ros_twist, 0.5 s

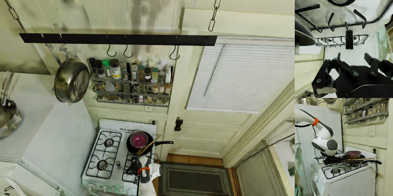R 401 213 123, 10 88 -47, -99 12 0, 80. Camera -64 -77 1537, 66 14 -74, 22 -98 0

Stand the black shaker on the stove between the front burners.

twist: {linear: {x: 0.001, y: 0.001, z: 0.000}, angular: {x: 0.00, y: 0.00, z: 0.00}}
gripper: {position: 0.080}
